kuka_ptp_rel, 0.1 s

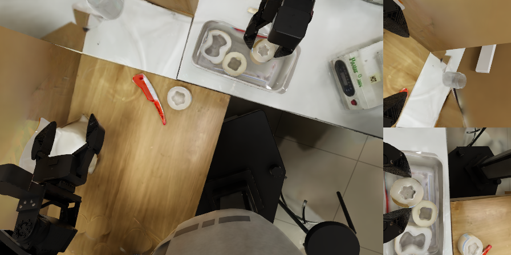R joints -62 -59 77 -89 -4 -24 83, 358 -240 106, -31 28 -91, 65 76 1, 55. L joints 24 23 19 -158 62 73 32, 367 221 197, 79 -13 -60, -17 -99 -1, 92. Camera 281 -103 700, -6 15 -99, -35 -93 -12

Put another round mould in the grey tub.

R: PTP_REL {A1 0.35, A2 0.44, A3 0.19, A4 0.89, A5 0.48, A6 -0.51, A7 -0.53}
R: GRIP(13.6)
